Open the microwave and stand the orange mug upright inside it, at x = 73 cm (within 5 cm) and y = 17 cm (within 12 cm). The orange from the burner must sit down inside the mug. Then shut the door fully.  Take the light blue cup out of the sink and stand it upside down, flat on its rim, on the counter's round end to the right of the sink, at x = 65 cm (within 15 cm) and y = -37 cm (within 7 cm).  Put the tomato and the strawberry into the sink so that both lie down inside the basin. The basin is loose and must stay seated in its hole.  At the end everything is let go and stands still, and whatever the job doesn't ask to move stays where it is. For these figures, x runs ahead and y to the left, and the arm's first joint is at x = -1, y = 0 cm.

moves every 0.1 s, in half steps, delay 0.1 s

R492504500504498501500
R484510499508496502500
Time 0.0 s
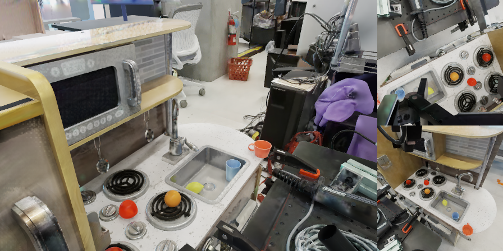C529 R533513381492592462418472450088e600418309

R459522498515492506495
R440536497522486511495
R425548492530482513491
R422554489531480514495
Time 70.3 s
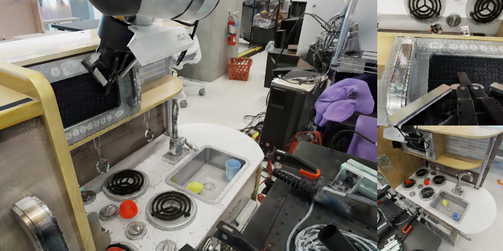C529 R454548376458588524451500413000e558432307

R565544459500500500514
R573562453499500498507
R565548463501498498505
R551556476501498498508
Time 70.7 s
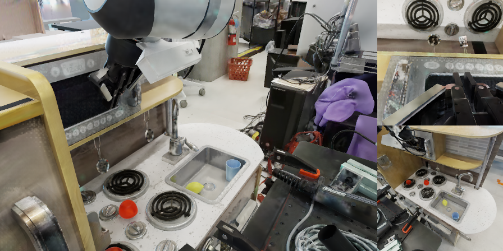C529 R460556371459588523451500413007e558433308

R538568486502498499512
R531580493502498499509
R528594498503498497513
R523600501503498497513
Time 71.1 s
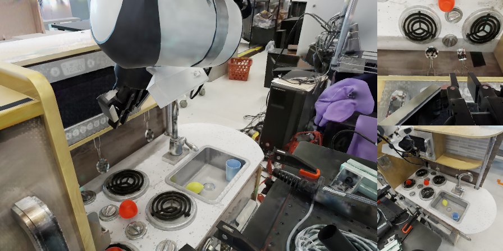C529 R462565369459588522451499413020e556435312

R515602505503498497510
R509574505
R506574508504498499513
R503576505504498499513
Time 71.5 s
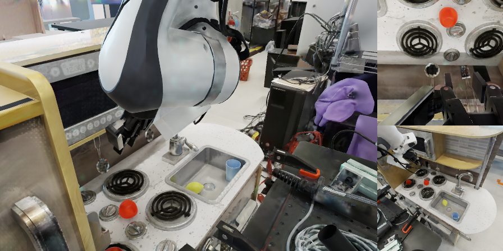C529 R463580369460589521451498413032e550443321

R505588504505496497513
R507570506505496497506
R507576506505496497512
R505580506505496497512
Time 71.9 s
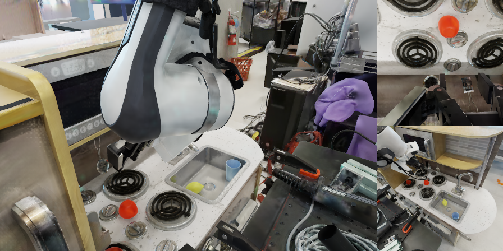C529 R463590369460589520451498413045e545450325

R505584506505496497512
R507572504505496497506
R507566504505496497509
R507556504505496497509
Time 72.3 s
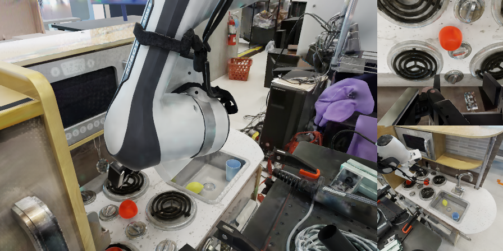C529 R462601369461590520451498413058e541458330

R507546504505496497507
R508540502505496497500
R510534503505496497500
R510528501507496498500
